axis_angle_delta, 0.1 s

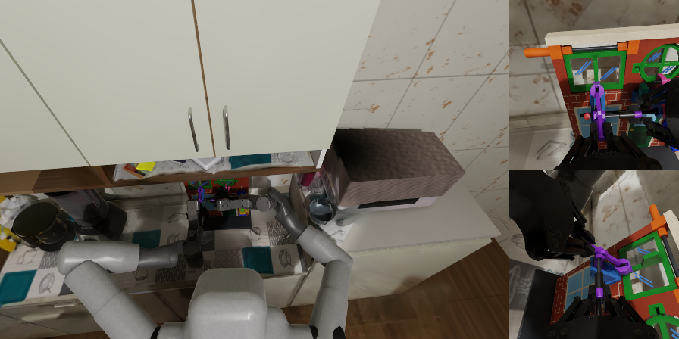R 532 125 282, 28 89 -36, 74 4 67, 9. L 499 174 293, 96 7 -29, 7 -100 0, 9. Camera -78 -32 1231, 63 -2 -77, -1 -100 2

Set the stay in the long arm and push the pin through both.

right position: 0.0 0.0 0.0; rotation: -0.94 0.31 -0.14 0.1; gripper: 0.0
left position: -0.2 0.1 -0.6; rotation: -0.81 -0.58 0.00 3.0; gripper: 0.0
